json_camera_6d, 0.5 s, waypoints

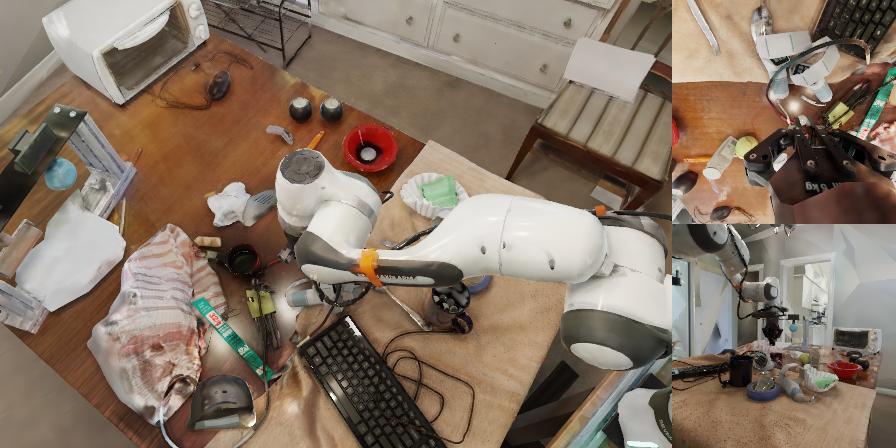R -75 60 1020, -6 43 90, -57 72 -39, 16. Camera 1046, 0 -46 -89
{"arm": {"position": [-0.075, 0.060, 1.020], "rotation": [0.818, 0.539, -0.201, -0.572, 0.723, -0.387], "gripper": 0.016}}

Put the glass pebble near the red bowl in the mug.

{"arm": {"position": [0.140, 0.105, 0.963], "rotation": [0.743, 0.599, -0.298, -0.669, 0.659, -0.343], "gripper": 0.000}}
